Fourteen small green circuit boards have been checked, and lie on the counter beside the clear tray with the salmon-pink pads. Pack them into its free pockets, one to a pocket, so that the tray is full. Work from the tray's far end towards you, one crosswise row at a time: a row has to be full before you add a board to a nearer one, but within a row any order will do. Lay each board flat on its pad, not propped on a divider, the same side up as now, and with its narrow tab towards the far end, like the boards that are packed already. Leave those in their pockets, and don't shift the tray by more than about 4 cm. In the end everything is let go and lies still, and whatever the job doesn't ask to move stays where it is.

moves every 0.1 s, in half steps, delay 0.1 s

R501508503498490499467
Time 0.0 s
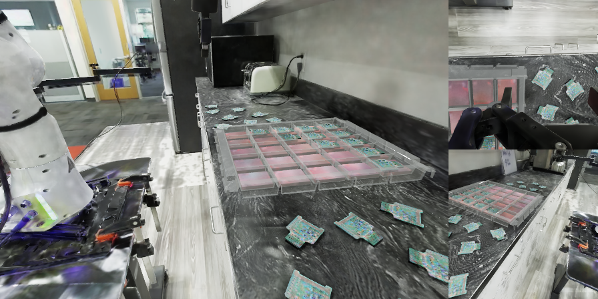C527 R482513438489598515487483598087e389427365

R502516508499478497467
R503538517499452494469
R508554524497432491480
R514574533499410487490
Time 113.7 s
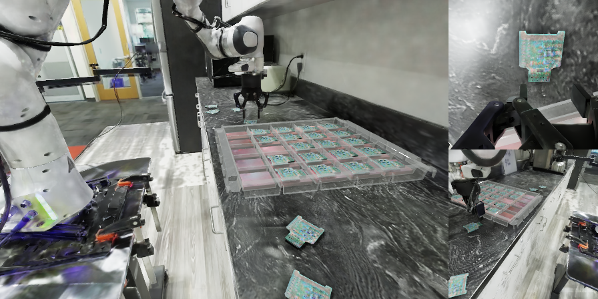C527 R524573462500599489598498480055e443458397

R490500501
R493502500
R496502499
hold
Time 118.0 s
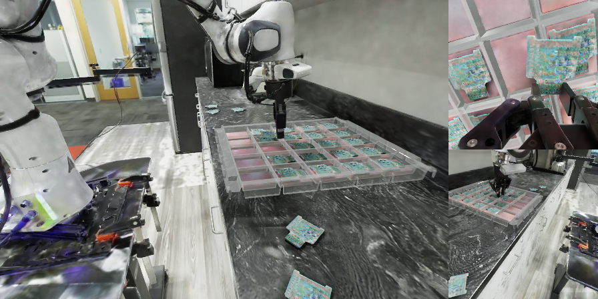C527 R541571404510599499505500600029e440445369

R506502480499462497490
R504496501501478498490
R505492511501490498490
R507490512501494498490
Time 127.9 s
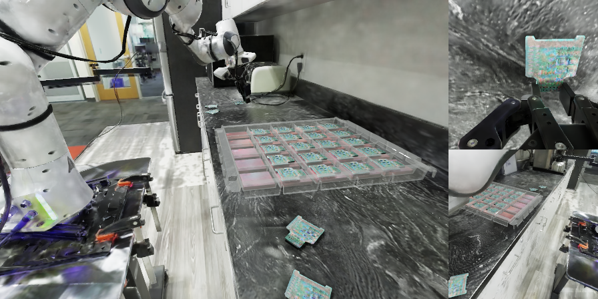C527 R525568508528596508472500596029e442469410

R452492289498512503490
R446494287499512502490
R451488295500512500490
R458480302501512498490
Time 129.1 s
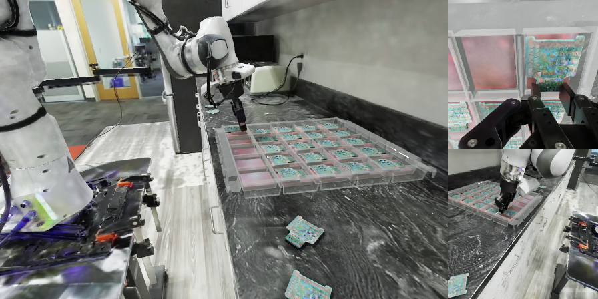C527 R513574432526597502492500600029e427438378

R518478517501494496490
R521476516501494496490
R521478516501494496490
R521480516501494496490
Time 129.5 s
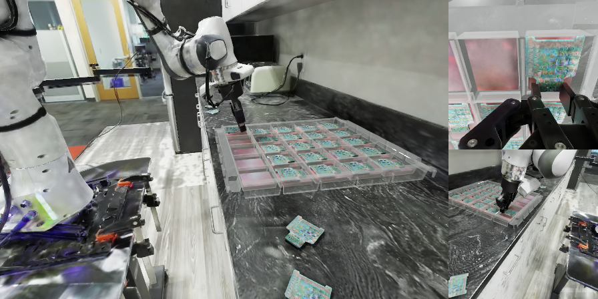C527 R514573433527596502491500600029e426438378

R515486514501494498490
R509494511
R504500505
R502504501
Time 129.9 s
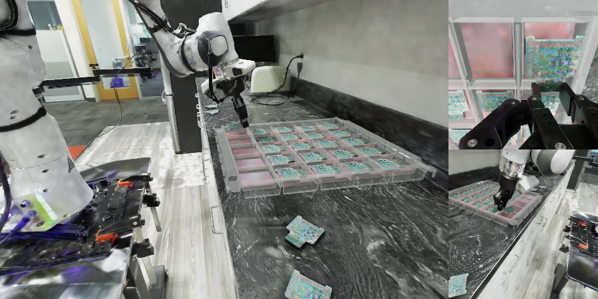C527 R516570435529596503488500599029e426437378

R500506500
R499506497
R499506497
R499506497
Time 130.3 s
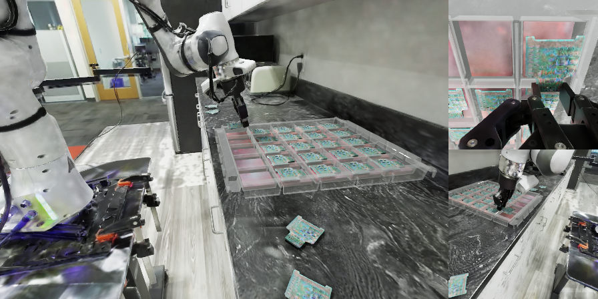C527 R516570435528596504488500599029e426437378

R500506500
R499506502
R501504503
hold
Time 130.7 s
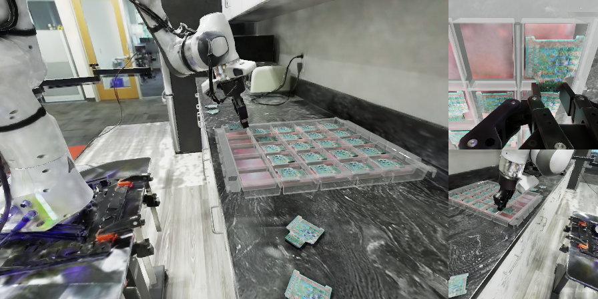C527 R516571434528596503488500599029e426438377

hold
hold
hold
hold
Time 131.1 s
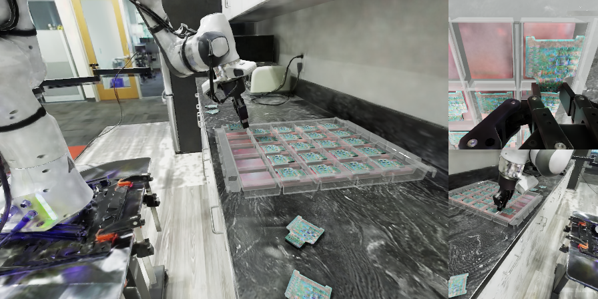C527 R516571434527596503488500599029e427438378

hold
R500516500498502499490
R501534498497504501490
R501540498
R503540499
R503526502
R507514504
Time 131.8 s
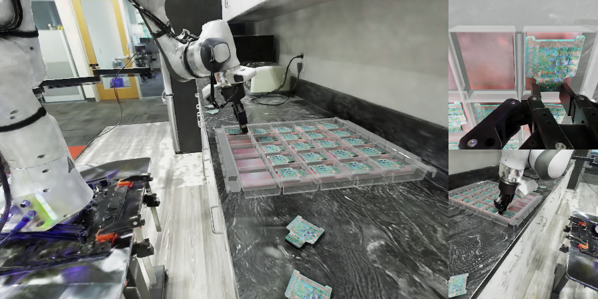C527 R515577434525597501489501599029e429440379

R507504504
R507500504
R507498504
R505498503
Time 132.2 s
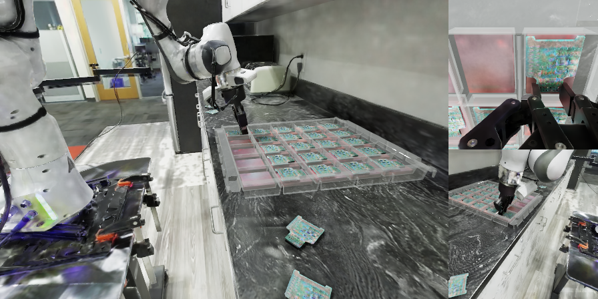C527 R515577434526597501489501599029e430440379

R502500504
hold
R499502502500500500514
R498500499500500500507
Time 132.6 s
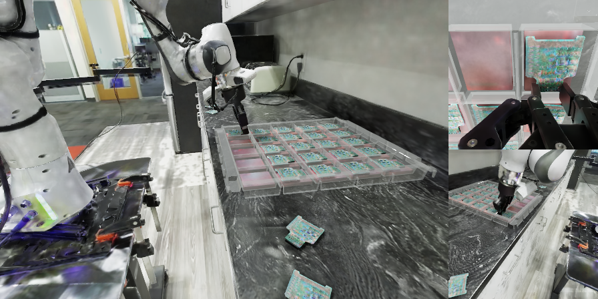C527 R516577434527596502490501600029e430440380

R498498499500500500507
hold
R497478498
R495458497
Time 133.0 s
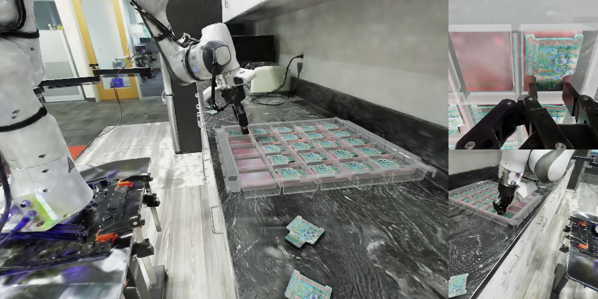C527 R516577434527596502490501600036e430440380

R497442498
R497432498
R488440511498494503519
R480452523497488505519
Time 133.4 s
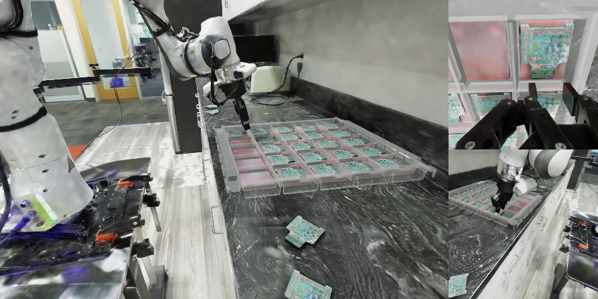C527 R517572436529596503491500600037e428439379

R467468562496478507517
R457480594496472507507
R448488633496462507500
R442494661496456509500
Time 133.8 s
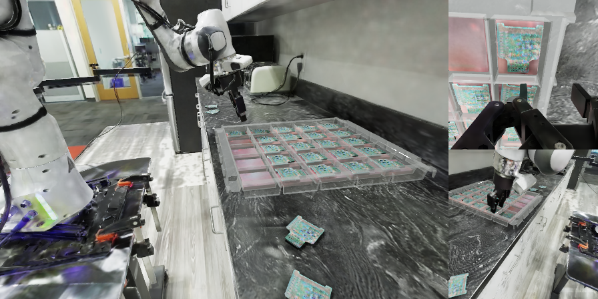C527 R512567448528596506480500598055e425438381

R442502680496452509500
R445506686495450511500
R449508687495450511500
R451508688495450511500
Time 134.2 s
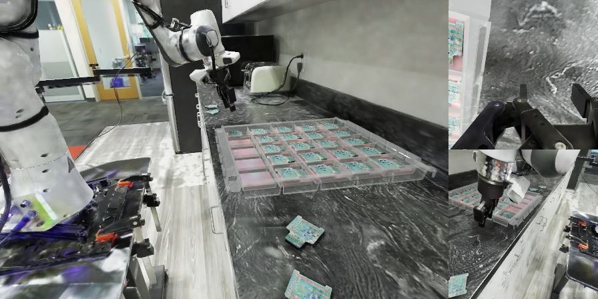C527 R503566472525596510460501592055e427441387

R452510689496450509500
R454514690495450508500
R457524678495454508500
R463532665495456508500
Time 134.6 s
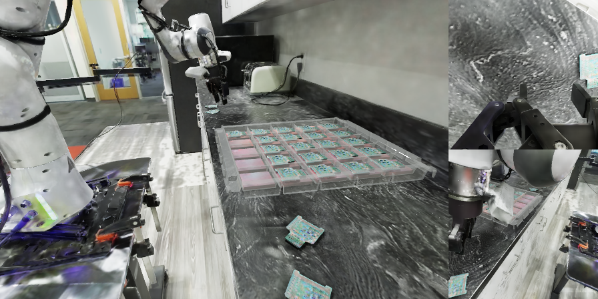C527 R493566500520597514439501579055e432449397

R477540629496464507500
R491544597496472507500
R503534557495482504500
R509518530496488502500
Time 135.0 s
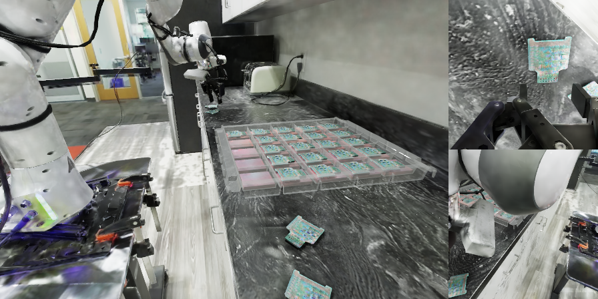C527 R487573519515598516427500568055e436460408

R510504514496492502500
R507494504496494502500
R503492502496494502500
R500492500496494502500
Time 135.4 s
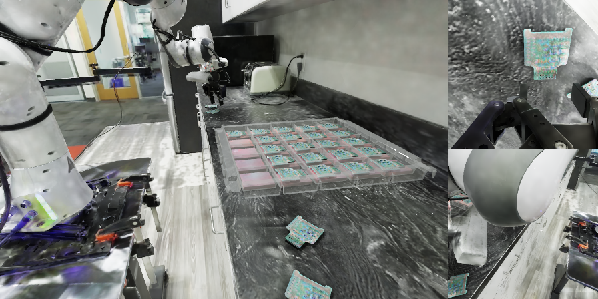C527 R489574521515598516426501567055e437464410

R497496501498494503500
hold
hold
hold
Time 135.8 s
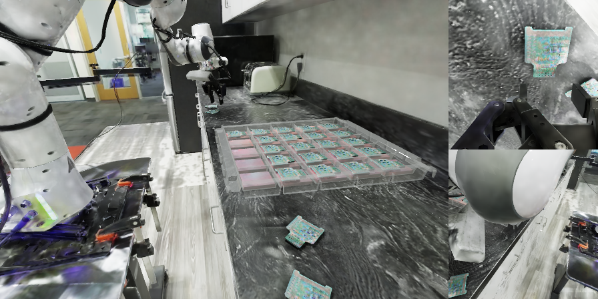C527 R489573521515598515424502565055e437464410

hold
hold
hold
hold
